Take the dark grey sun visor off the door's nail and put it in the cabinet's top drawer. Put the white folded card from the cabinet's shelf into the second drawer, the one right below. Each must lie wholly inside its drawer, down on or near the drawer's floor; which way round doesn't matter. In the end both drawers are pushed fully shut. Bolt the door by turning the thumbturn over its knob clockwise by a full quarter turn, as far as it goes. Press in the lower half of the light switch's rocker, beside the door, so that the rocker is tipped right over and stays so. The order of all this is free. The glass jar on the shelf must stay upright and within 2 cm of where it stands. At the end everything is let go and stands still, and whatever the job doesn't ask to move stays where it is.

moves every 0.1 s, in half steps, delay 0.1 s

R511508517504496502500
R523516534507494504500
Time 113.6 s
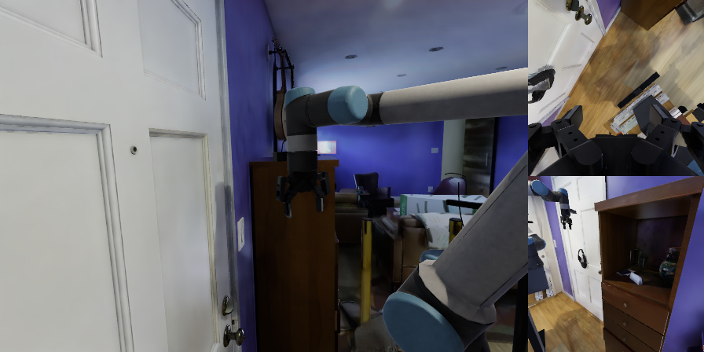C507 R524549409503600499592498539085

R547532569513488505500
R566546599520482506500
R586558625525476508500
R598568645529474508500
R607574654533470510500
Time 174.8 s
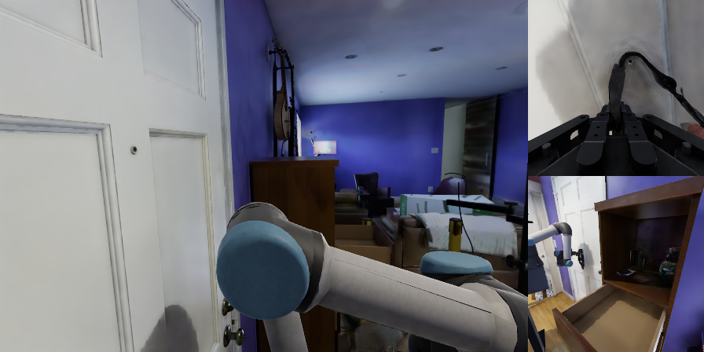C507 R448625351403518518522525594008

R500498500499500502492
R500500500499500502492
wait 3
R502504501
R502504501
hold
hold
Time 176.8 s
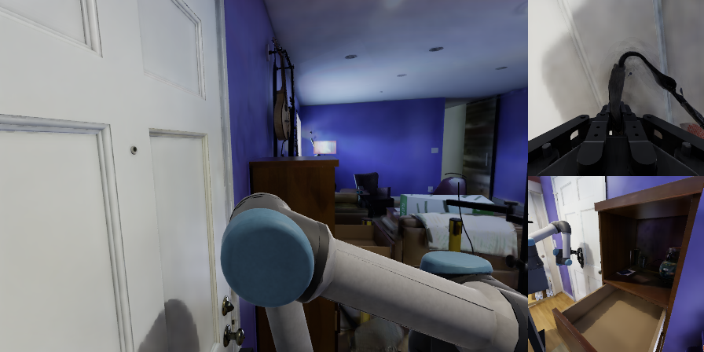C507 R451619351403517518522525594008

R577438490
R577442490
R565450491
R556458493
R537468494
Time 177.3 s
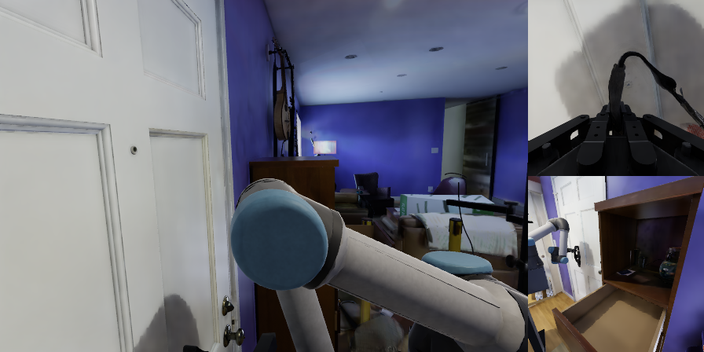C507 R462612350403518518522525594008

R522476496
R513484497
R506488497
R504490497
R501490498
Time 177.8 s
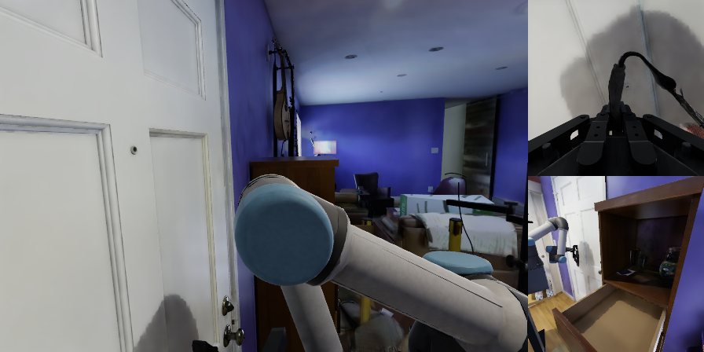C507 R466609349403518518522525594008

R501492498
R498494499
hold
hold
hold
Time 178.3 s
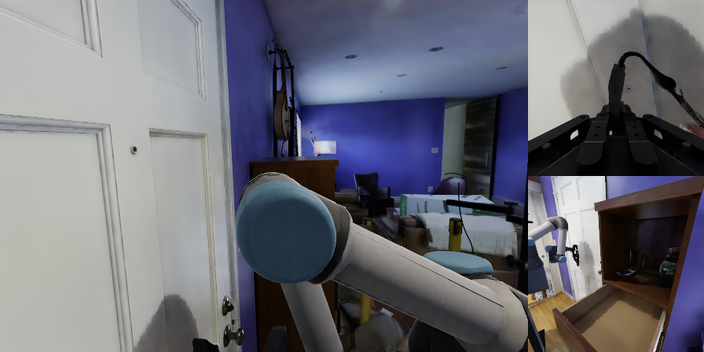C507 R466608349403517518521526594008

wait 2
R509494522501502489492
R517486545499506479492
R537470589498512461492
R554458627496518446492
R571450654495522436492
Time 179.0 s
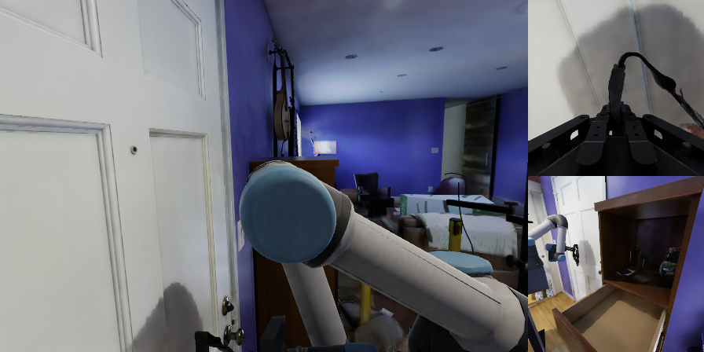C507 R467606354405524520526524594008

R585448670493524431492
R594452670489526434492
R600456664489526438492
R603462654487526446492
R604466648487526451492
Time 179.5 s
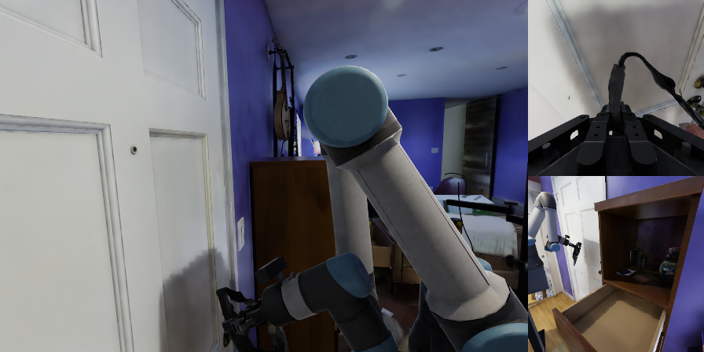C507 R478598379422555529544515589008

R609468646487528455492
R613470648486528457492
R627472656485532459492
R638474664483536460492
R655478670480540465492
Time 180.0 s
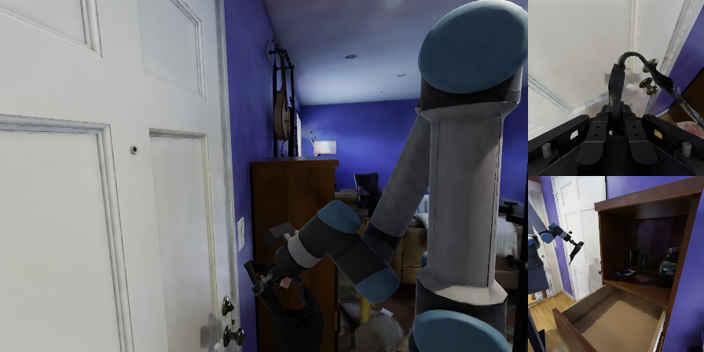C507 R494593403442573536560508580008

R666480676480544469492
R677484677479546476492
R682488675480548483492
R687490673480550487492
R690492672480552490492
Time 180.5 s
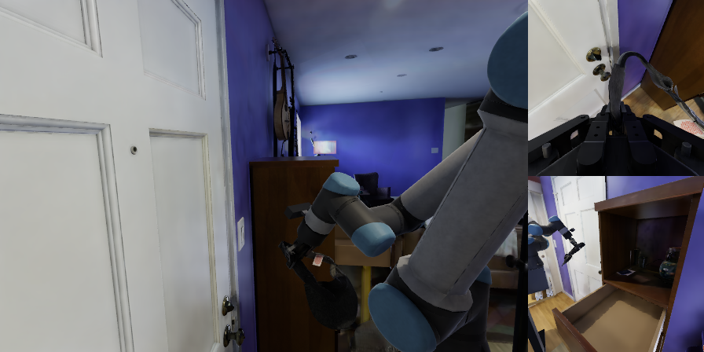C507 R519590430463585538577505563008

R693494672480552492492
R693494672481552493492
R695496671481552493492
R695496671481554493492
R695498671481554493492
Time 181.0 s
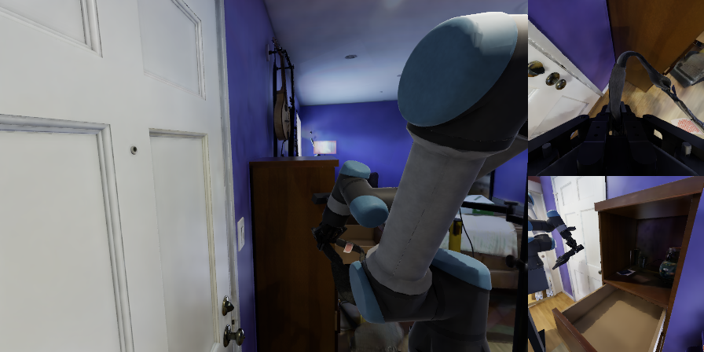C507 R547589456478590538592506540008

R695500672481554493492
R691500675481552493492
R687502678481552493492
R677504684481552493492
R668506688483552494492
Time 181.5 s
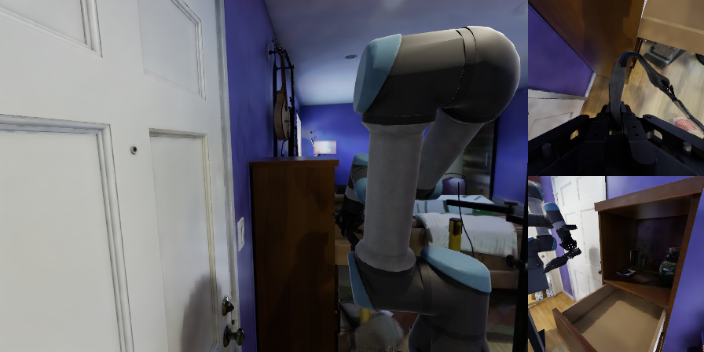C507 R575588482492594533599505512008

R656508695485550494492
R644510700486548497492
R628512706486546497492
R614514710488546498492
R599516713489544499492
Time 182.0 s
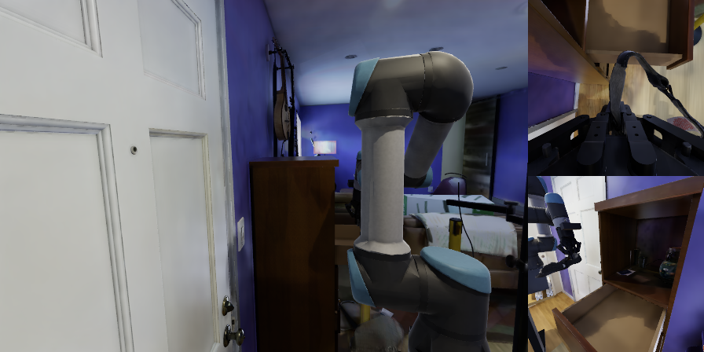C507 R598588512502596527599502486008

R588518717489542499492
R574520718491540500492
R561522718493538501492
R548524721493536501492
R539526721495536502492
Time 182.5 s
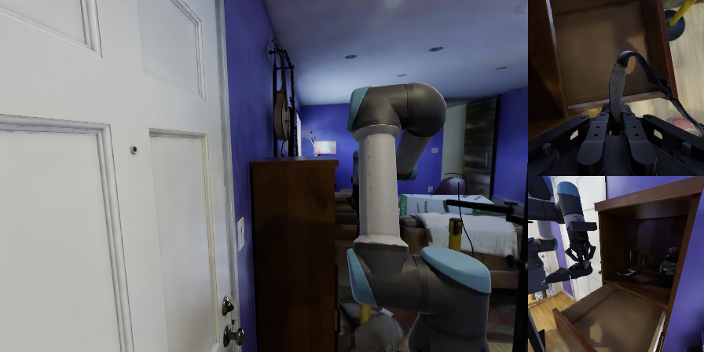C507 R611589545507597521594500465008

R535526720495534502492
R530526720495534502492
R530528716495534502492
R528528712496534500492
R523554683495528502492
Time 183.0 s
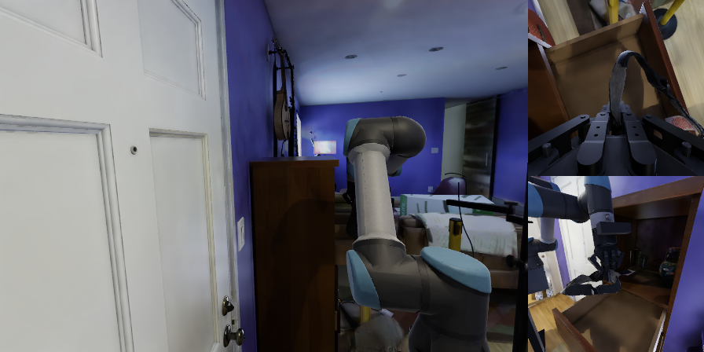C507 R617591579510598517586500449008

R519580654495524502492
R513610601496516503492
R505630559496510503492
R501638521494506503492
R496640498493504505492
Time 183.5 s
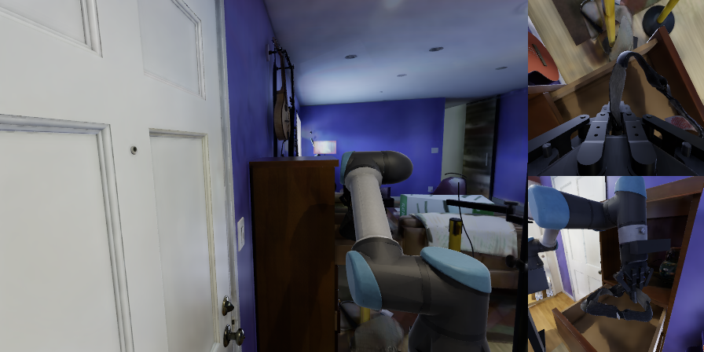C507 R619602600511598514579500439008

R497632489490502506492
R497628485489500508492
R497620487489500508492
R499614493489500508492
R502610496489500508492
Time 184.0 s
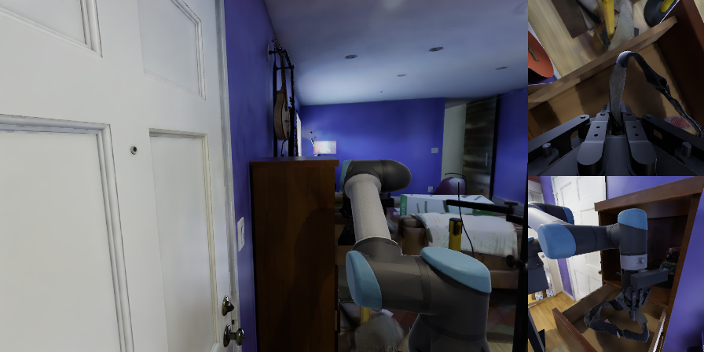C507 R619619599508599510579500438008

R502606501489500508492
R502598501492500507492
R502592501492500507492
R502578501493500505492
R502568501493500505492
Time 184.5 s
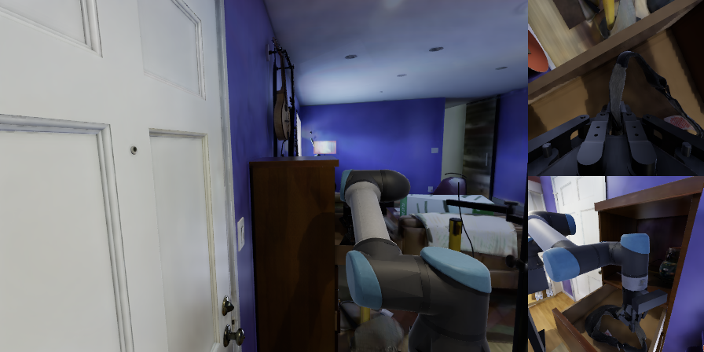C507 R619633599505600506579500438008

R503550499495500504492
R503536499
R504526497
R504520497
R502516496
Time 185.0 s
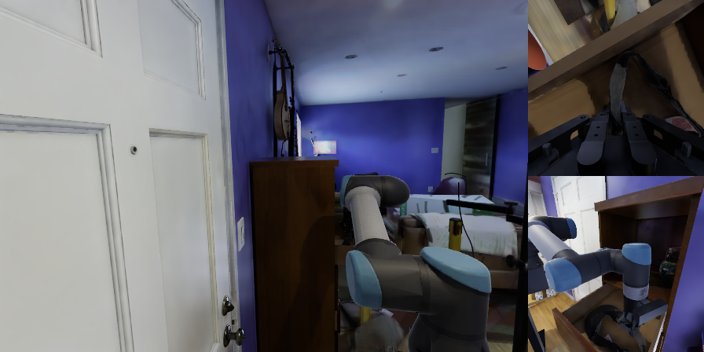C507 R619638600503600504579500438008

R502514496
R502514496
R501510498
R501506498
hold
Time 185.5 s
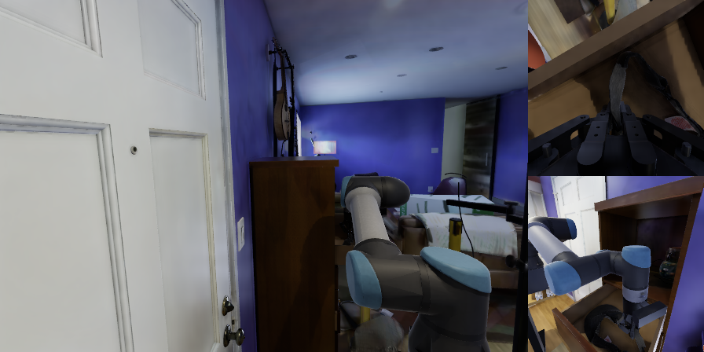C507 R619640599503600504579500438008

hold
hold
hold
R500498500500500500528
R500498500500500500528
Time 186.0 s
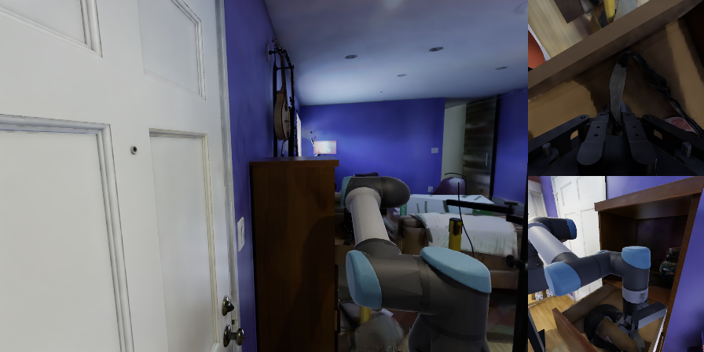C507 R619640599503600504579500438008

R500498500500500500528
R500498500500500500528
R500498500500500500520
R500498500500500500505
hold
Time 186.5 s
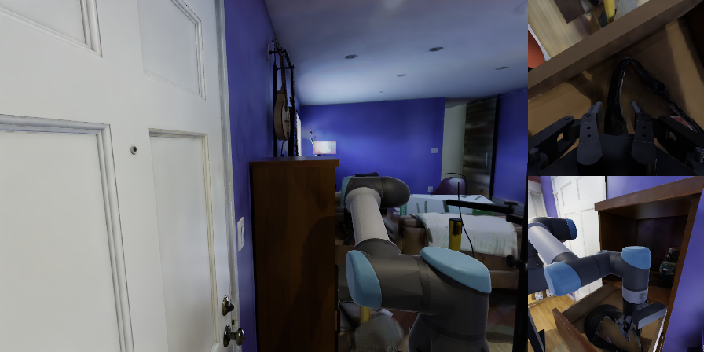C507 R619640599503600504579500438036

hold
hold
hold
hold
hold
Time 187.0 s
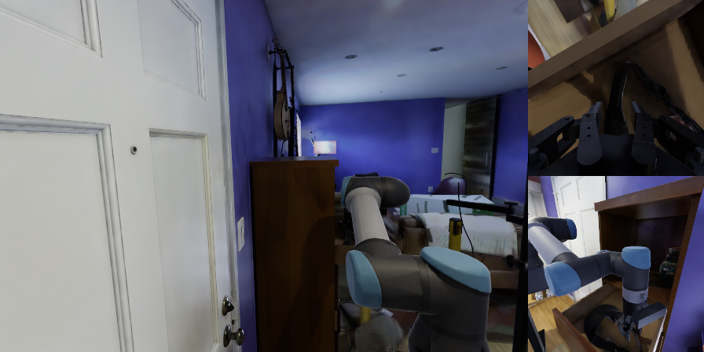C507 R619640599503600504579500438036

hold
R500482500
R501464498
R502430496
R503398495
R511370488506492497500
R516350481513484493500
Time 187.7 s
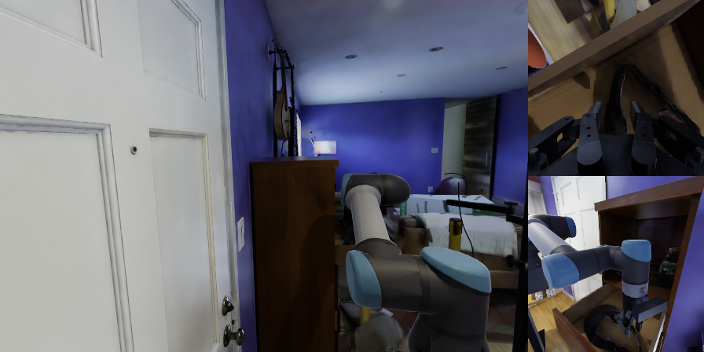C507 R619634599503600504579500438036

R533362467525464486500
R545380456538446479500
R557406446550432474500
R564426441556424470500
R568440438559418468500
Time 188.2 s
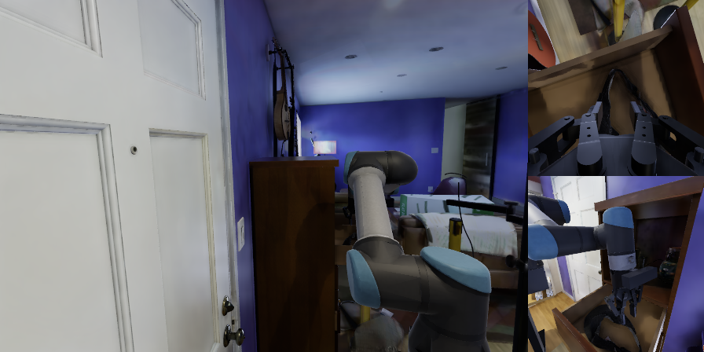C507 R624616594507598519590502456036

R569450436562416467500
R571458437562416467500
R572462438565418466500
R576470440566418464500
R579474442568420465500
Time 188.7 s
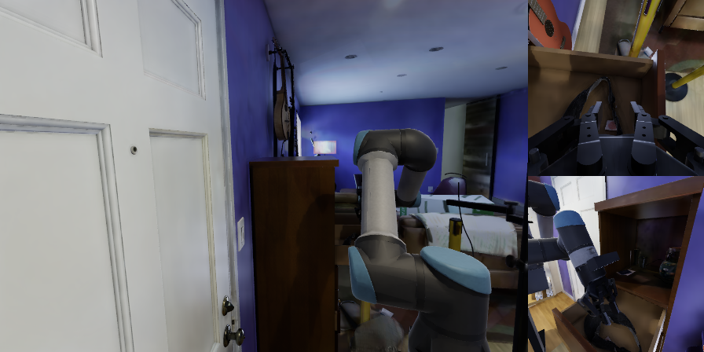C507 R635609585506585552600494497036

R583482444568420463500
R586488447570422464500
R589496449570422464500
R592506448570424464500
R589516449570422464500
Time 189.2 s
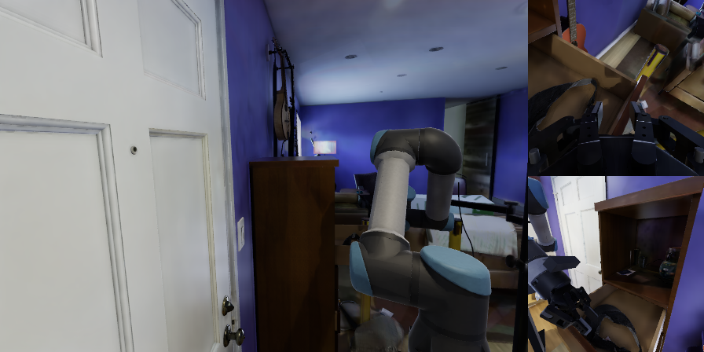C507 R648607578492561579590471532036

R588524451570422464500
R577540456561422464500
R566554460556422461500
R550566469546428463500
R537574476536434465500
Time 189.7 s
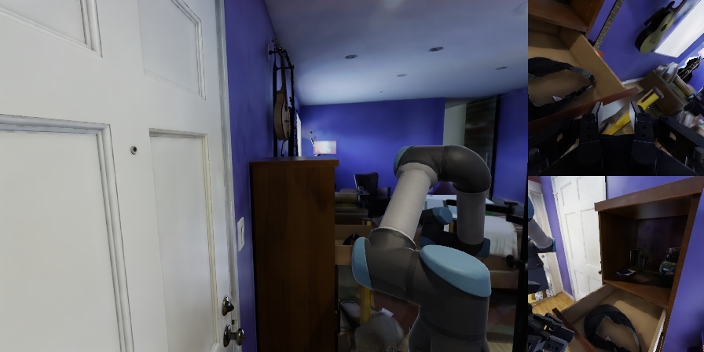C507 R660611571466537586564442550036

R524578483528440467500
R517580489523446469500
R512580490520448470500
R508582493517450471500
R499582497515454472500
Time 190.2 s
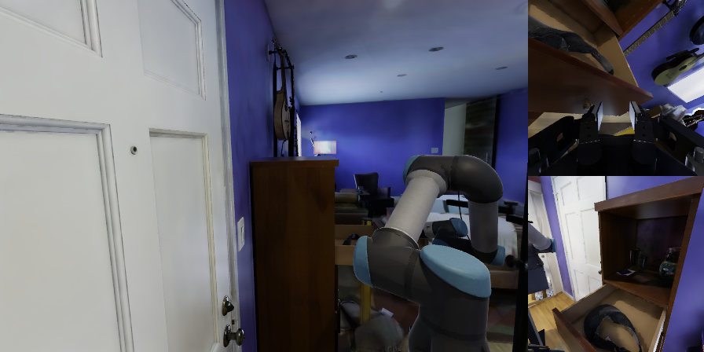C507 R664622568446533577535425557036

R490584502514456473500
R479574510510466480500
R471564517507476486500
R475546514505484491500
R480532512503492495500
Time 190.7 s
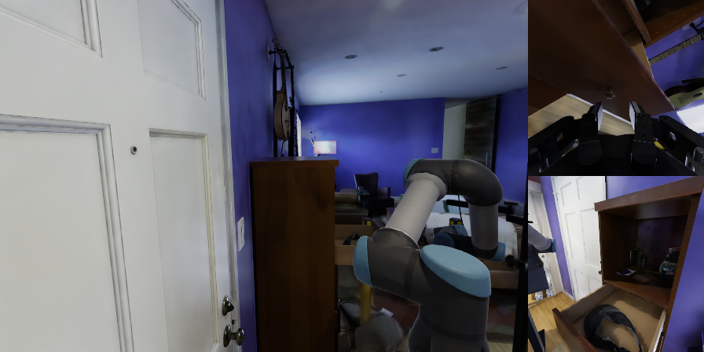C507 R663632569435536567514419556036

R487520507
R491514504
R495510502
R495508502
R497508501
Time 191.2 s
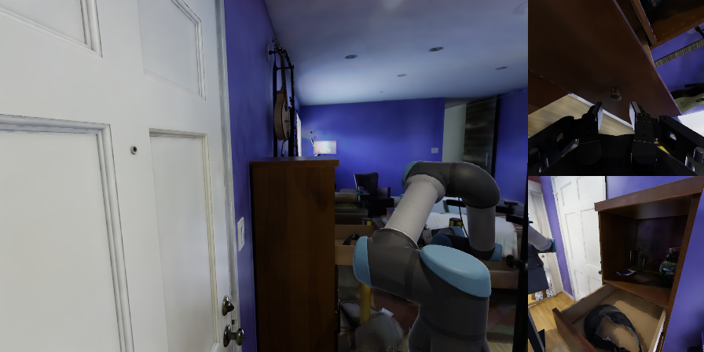C507 R661635570434536566511418556036

R497506501
hold
hold
hold
hold
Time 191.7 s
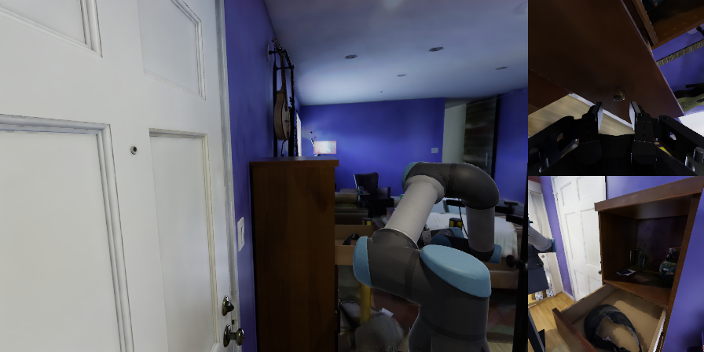C507 R660636570434536566511418556036

hold
R496496500
R490496502
R480496503
R470494505
R462494508
R455492508
R433492513
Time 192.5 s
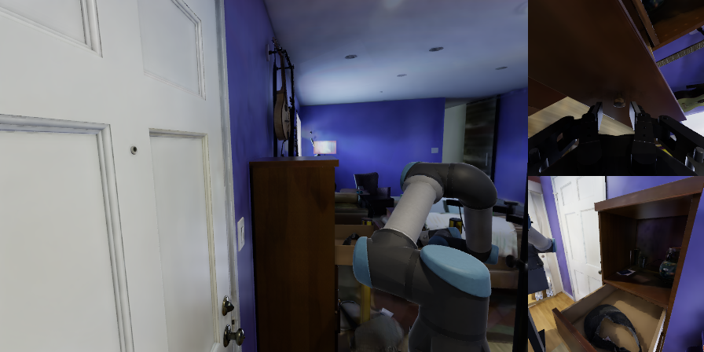C507 R657636571434536566511418556036

R412492518
R391492520
R375492523
R368492524
R362494523
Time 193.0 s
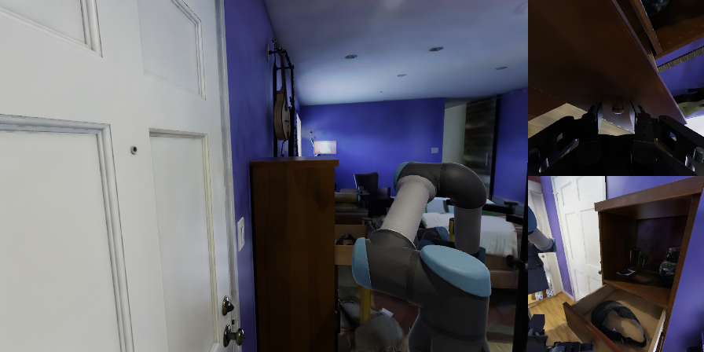C507 R644635573434537566511418556036

R359496524
R359498524
R357500523
R357500523
R358500521
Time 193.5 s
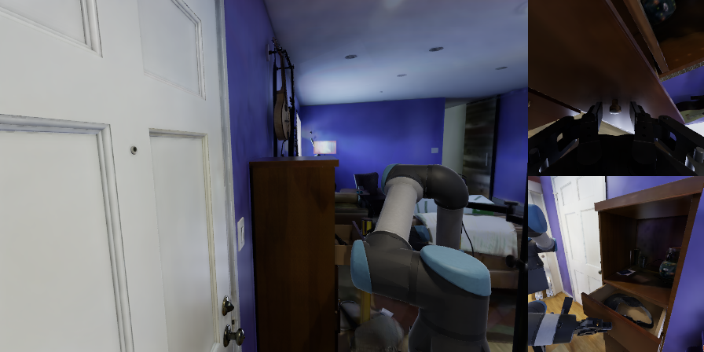C507 R624635577435537566511418556036

R358500521
R370500521
R383500518
R405500514
R425500511
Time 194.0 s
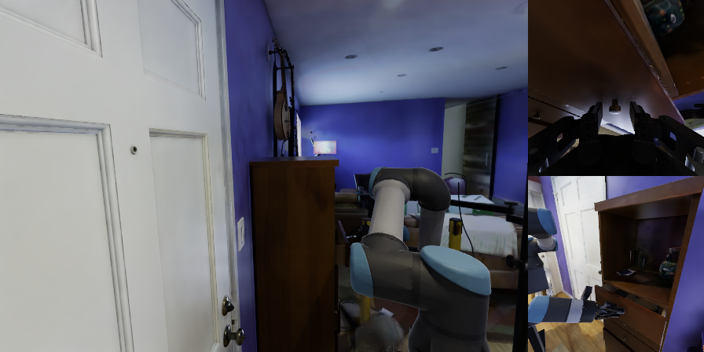C507 R605635581435537566511418556036

R444500507
R459502506
R469502504
R476502503
R481502502
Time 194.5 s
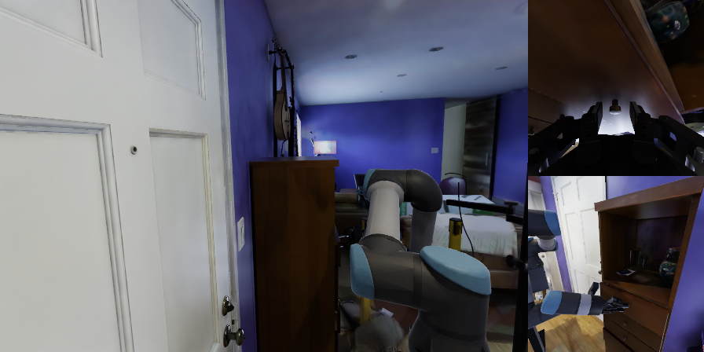C507 R597635582434536566511418556036

R484502501
R486500502
R488500501
R491502500
R493502501
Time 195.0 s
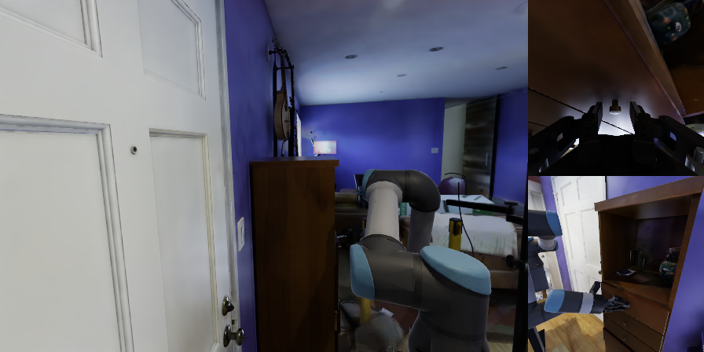C507 R595635583434536566511418556036

R496502500
R496500500
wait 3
R508500497
R518500496
R540500492500498500511
R561500486498498499511
R577488472498498499523
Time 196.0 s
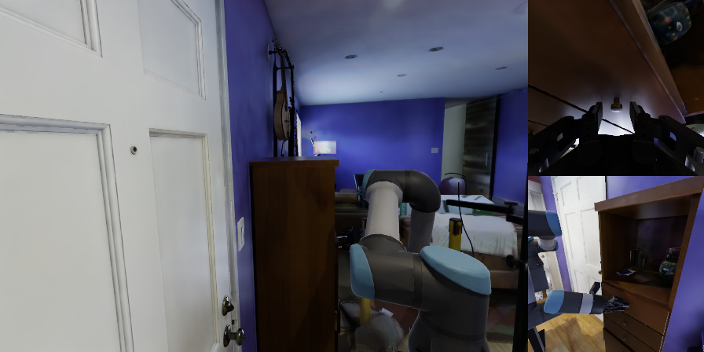C507 R596636582434537566511418556036

R588472460498498499523
R591454446500500500527
R592440435500500500524
R585436431502500501524
R578434432502500501522
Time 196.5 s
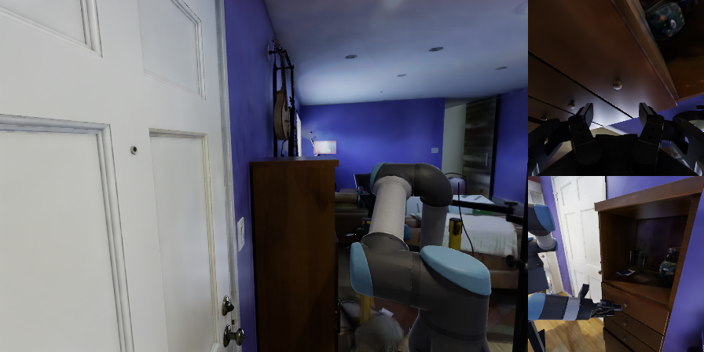C507 R608633576434537565510419557064

R566442442502500501516
R554448452503500499513
R540462467501500498507
R527472478
R517480489
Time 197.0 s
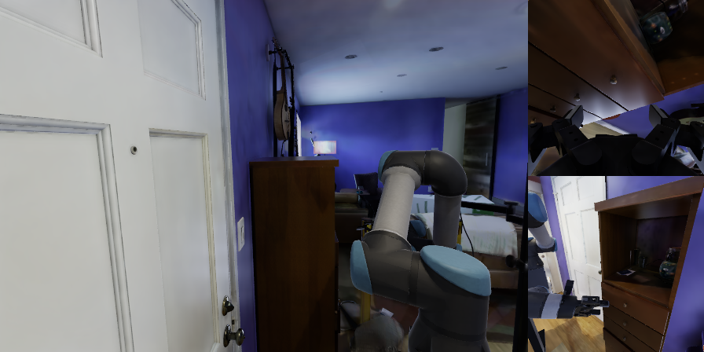C507 R616626568433537565510419557084

R512484495
R508488497
R508488497
R507490499
R505492498
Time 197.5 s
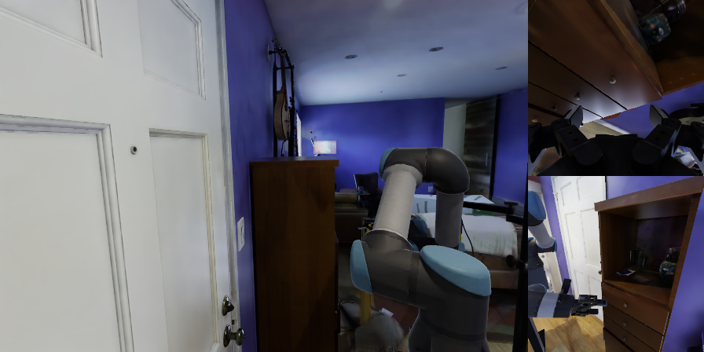C507 R618624567433537565510419557085

R503496499
hold
hold
hold
hold
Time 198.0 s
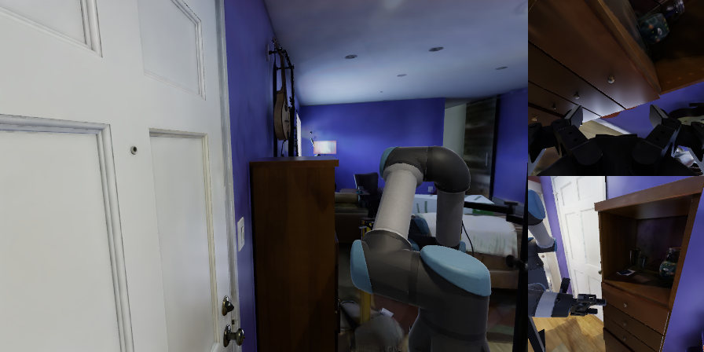C507 R618623566434537565510418557085

hold
hold
hold
hold
hold
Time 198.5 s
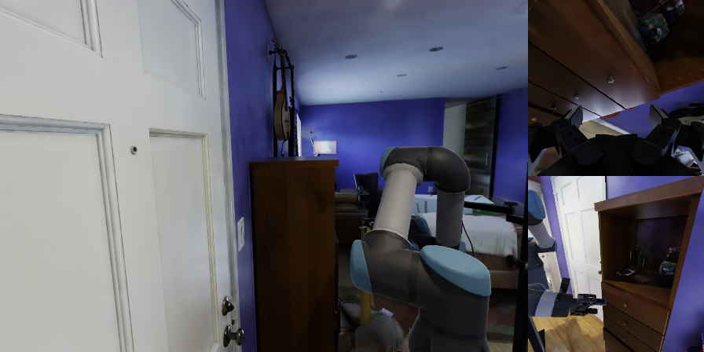C507 R618623566434537565510418557085

hold
hold
hold
hold
hold
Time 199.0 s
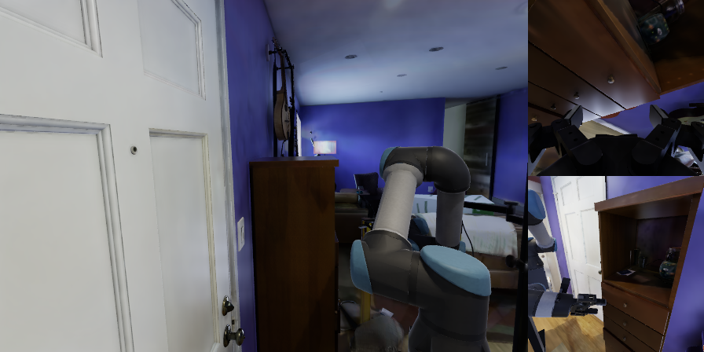C507 R618623566434537565510418557085

done
